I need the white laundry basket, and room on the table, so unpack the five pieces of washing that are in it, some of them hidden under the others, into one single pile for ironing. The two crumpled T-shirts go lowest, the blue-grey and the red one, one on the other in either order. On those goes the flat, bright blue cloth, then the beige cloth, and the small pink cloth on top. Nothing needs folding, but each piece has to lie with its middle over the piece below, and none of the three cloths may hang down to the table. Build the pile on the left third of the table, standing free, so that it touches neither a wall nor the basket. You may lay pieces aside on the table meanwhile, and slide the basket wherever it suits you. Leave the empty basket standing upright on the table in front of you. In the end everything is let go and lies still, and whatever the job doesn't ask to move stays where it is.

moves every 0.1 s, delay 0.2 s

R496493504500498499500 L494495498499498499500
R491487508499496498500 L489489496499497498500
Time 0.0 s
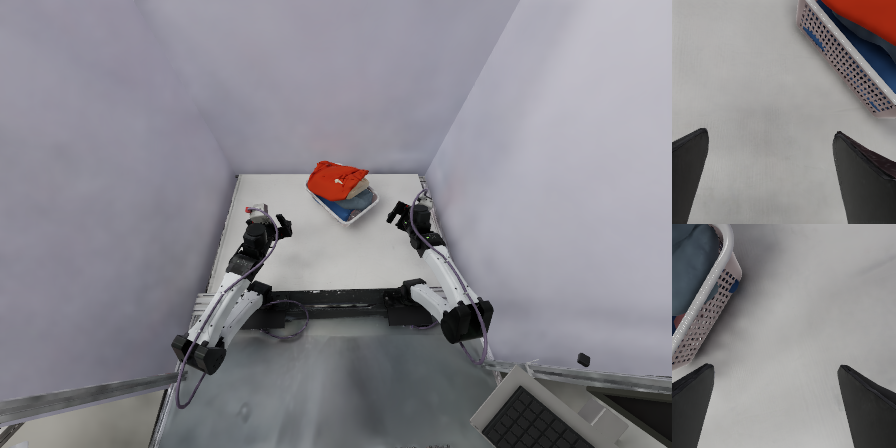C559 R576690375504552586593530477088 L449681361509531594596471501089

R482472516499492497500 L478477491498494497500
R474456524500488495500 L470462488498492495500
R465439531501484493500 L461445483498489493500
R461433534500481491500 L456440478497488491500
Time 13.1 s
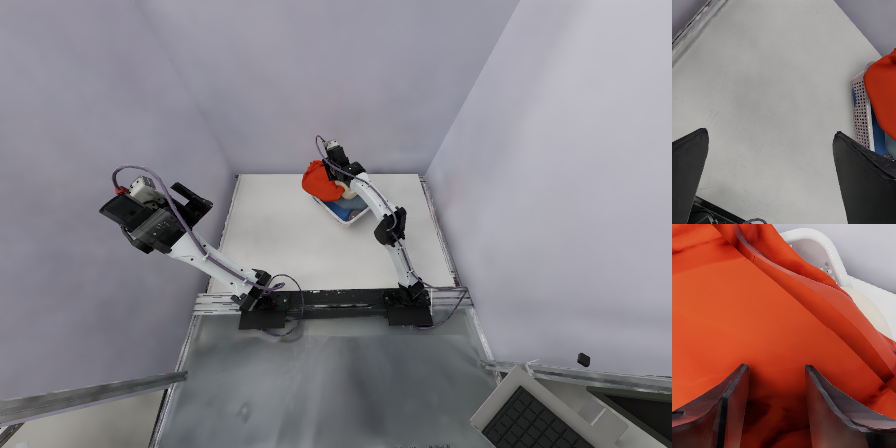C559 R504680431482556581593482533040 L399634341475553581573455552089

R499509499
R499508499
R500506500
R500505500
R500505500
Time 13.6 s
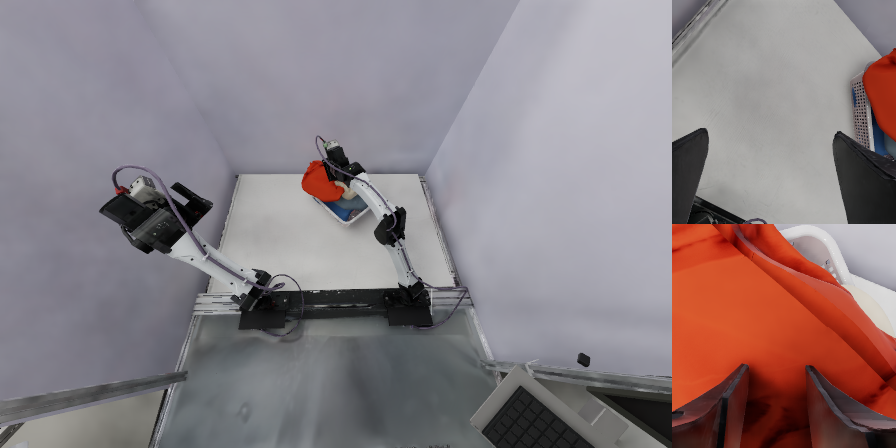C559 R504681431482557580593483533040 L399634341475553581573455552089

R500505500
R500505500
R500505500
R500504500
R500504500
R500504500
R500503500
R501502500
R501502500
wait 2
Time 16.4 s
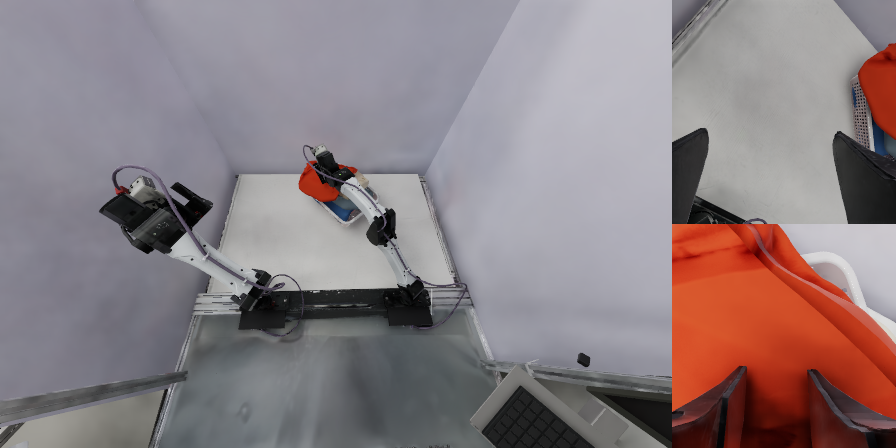C559 R495686434480552583588471539040 L399634341475553581573455552089

R497470503508501505500
R497473501506500504500
R499477499505500503500
R500480499503500503500
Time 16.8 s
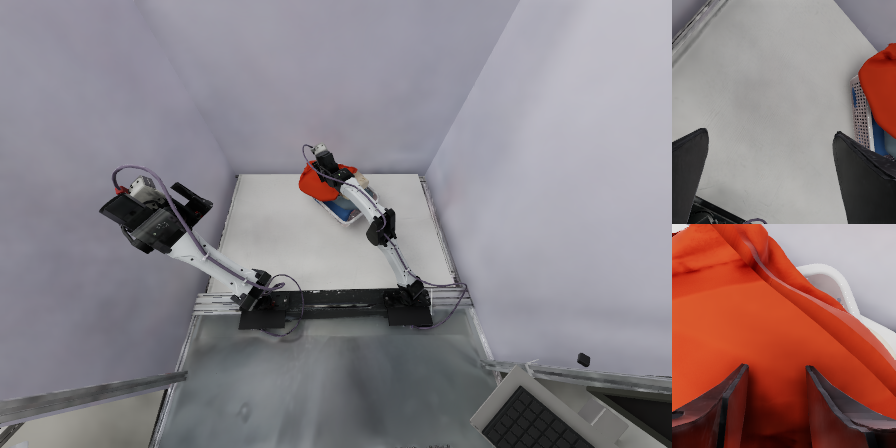C559 R494684436481548586588470536040 L399634341475553581573455552089

R501488498
R502494498
R502499498
R502501498
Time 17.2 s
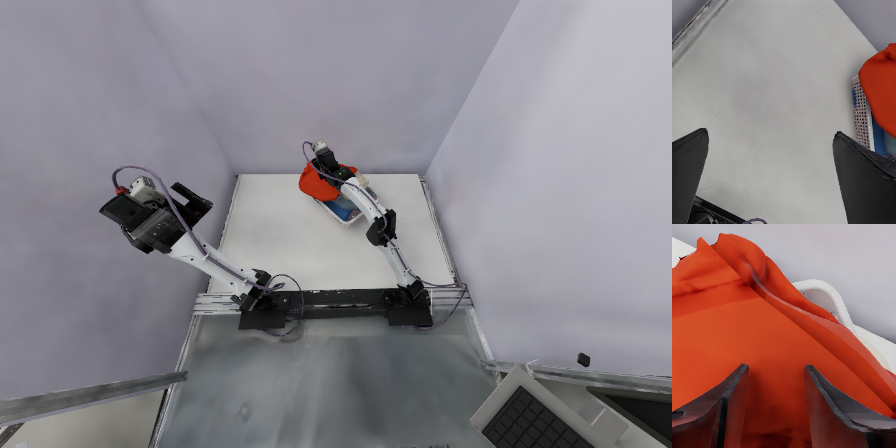C559 R493679436479543588589471535040 L399634341475553581573455552089

R502501498
R502501498
hold
hold
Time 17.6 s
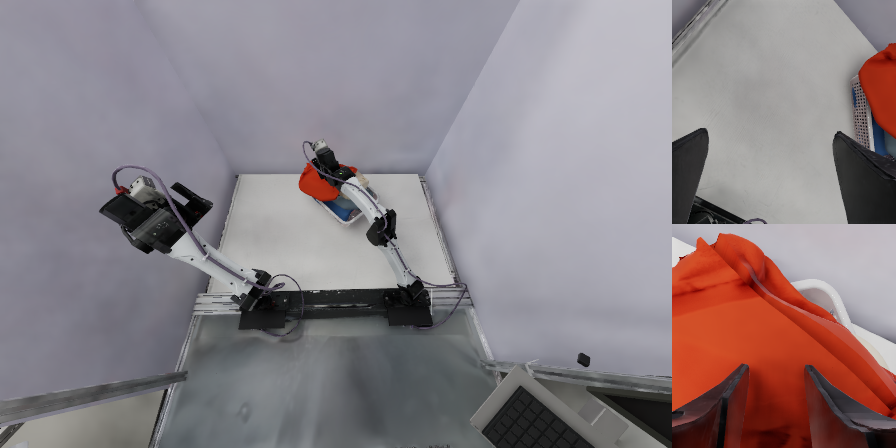C559 R493678436479544588589471535040 L399634341475553581573455552089

R501502500
R500505500
R500507500
R500506501
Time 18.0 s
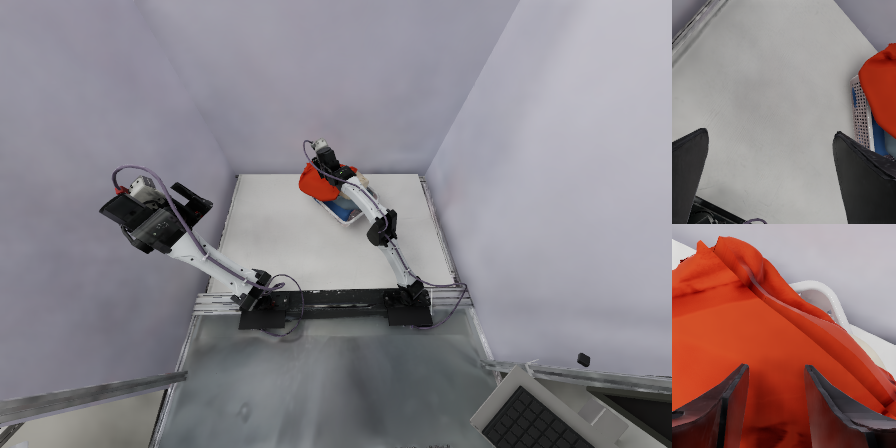C559 R494677436479543588589472535040 L399634341475553581573455552089

R500506501
R500505501
R499505501
R499504501
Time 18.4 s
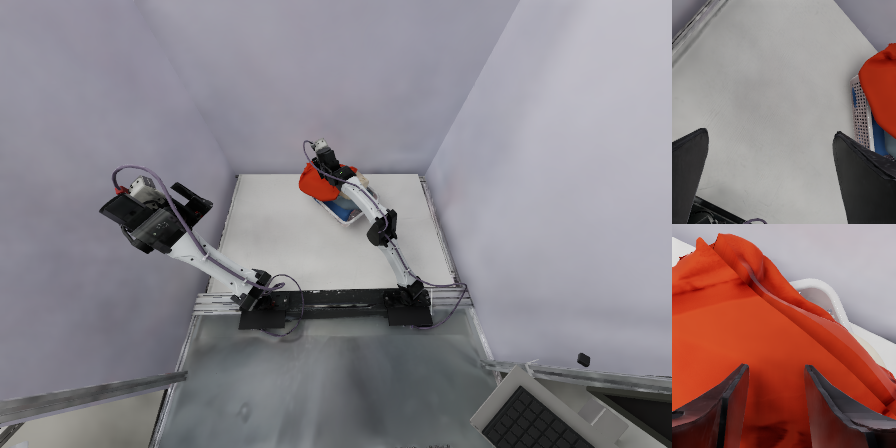C559 R494677436479544588589471535040 L399634341475553581573455552089

R499502501
R499502501
R494504503501499501500
R489507505502498501500
R488511506502497501500
R486515507502496501500
R490522505499496498500
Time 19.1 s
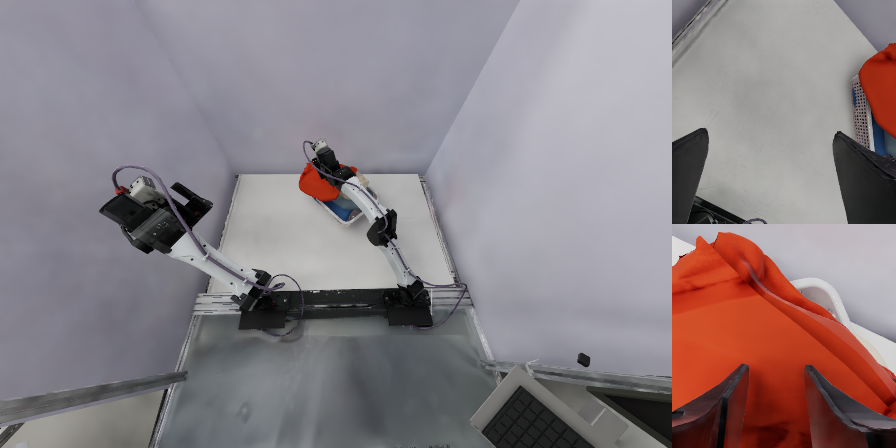C559 R494678436479543588589472535040 L399634341475553581573455552089

R494523503496495496500
R498521502496495496500
R500525502495495495500
R500528501495496494493
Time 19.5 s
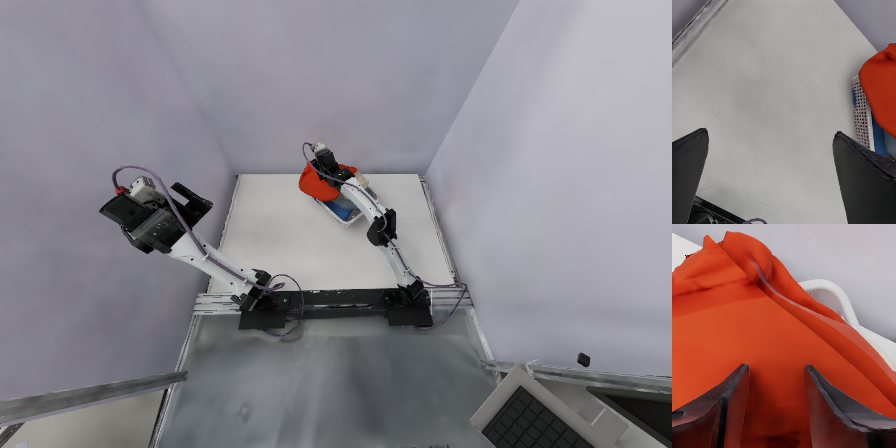C559 R492680436477544587589472537040 L399634341475553581573455552089

R501523502496497495493
R502517503498498496479
R503516503498498496483
R503516503498498496472
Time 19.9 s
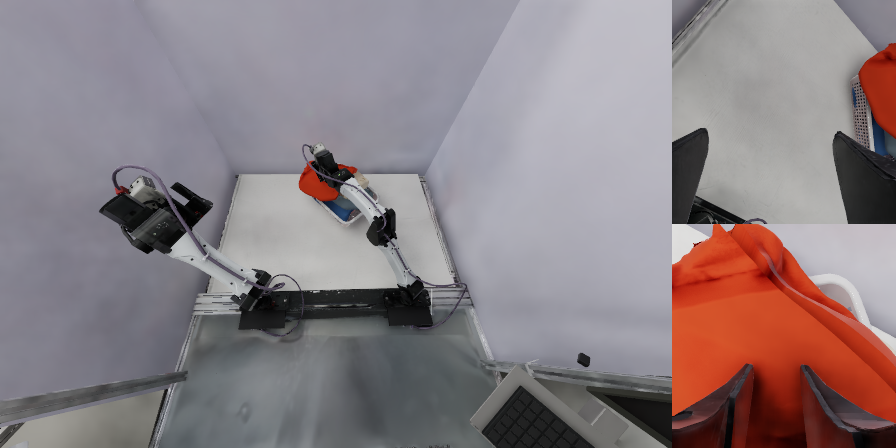C559 R491683436475547585587473540031 L399634341475553581573455552089

R503513503499498496483
R502508503500498497492
R502505502500499497500
R503502502
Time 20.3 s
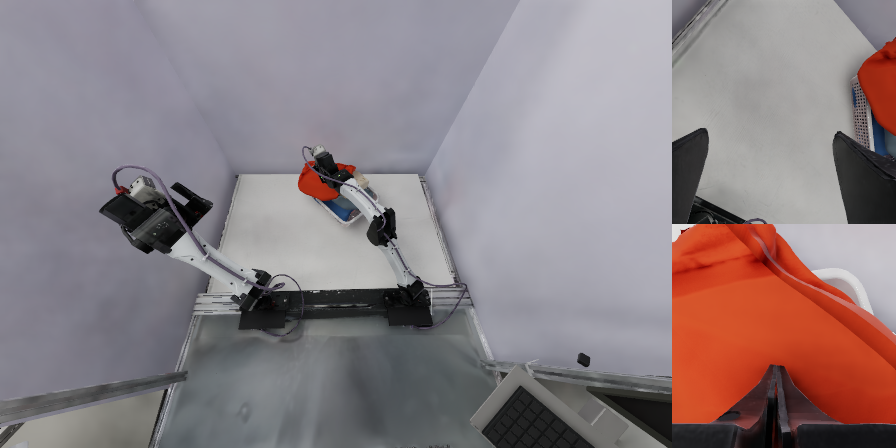C559 R491686436475548584587472541000 L399634341475553581573455552089

R503501502
R503501502
R503501501
R502501501
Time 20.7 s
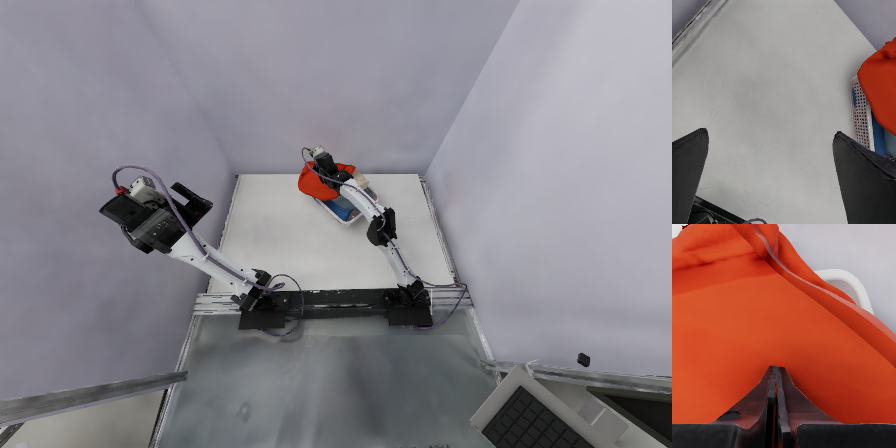C559 R491687436475549584586471543000 L399634341475553581573455552089

R502501501
R502501501
R501502502
R500505501
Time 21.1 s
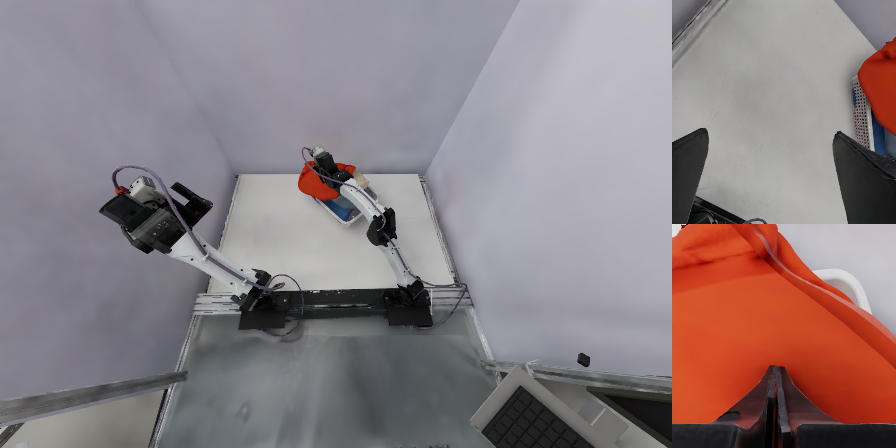C559 R492687436475549584585470543000 L399634341475553581573455552089

R499506501
R497506499
R496506499
R496506499
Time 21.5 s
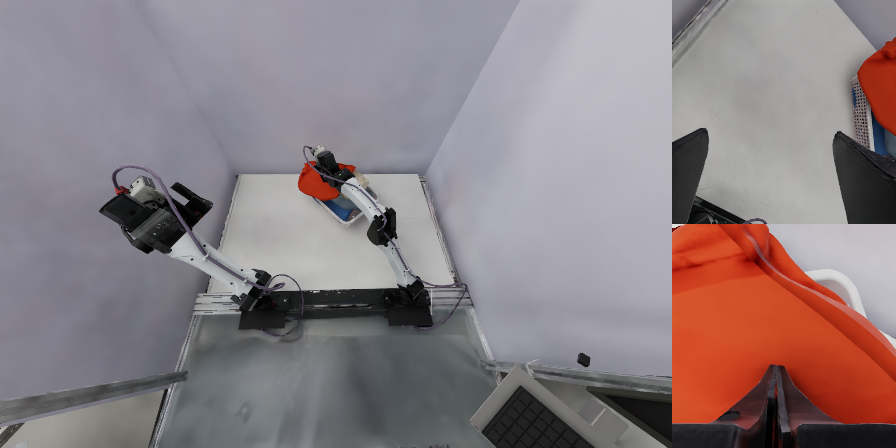C559 R493686437476548584586470542000 L399634341475553581573455552089

R497505499
R498504499
R499504500
R499504499
R496494498502499499500
R494486497504499498500
